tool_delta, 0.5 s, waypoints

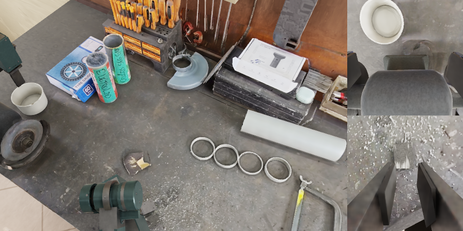R -77 740 179, 21 97 11, 45 0 -89, 19. L -462 597 538, -2 100 -1, 84 1 -54, 80. Camera 813, 0 83 56, 100 0 0

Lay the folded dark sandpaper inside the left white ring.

R499498508501500498526 L500500500500500500500
